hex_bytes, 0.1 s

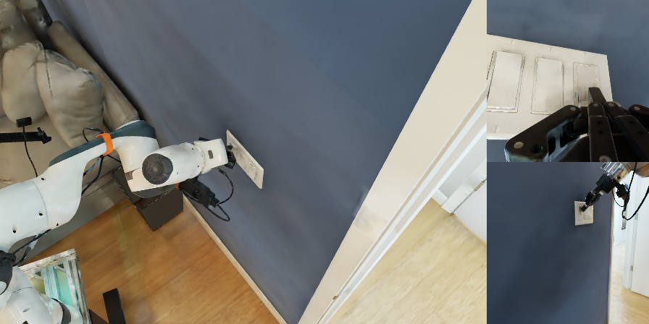R -43 1097 675, 43 70 58, -80 -1 60, 0. Camera 1515, 0 87 50, 100 0 0

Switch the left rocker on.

7EE7FF80C800800800FF2
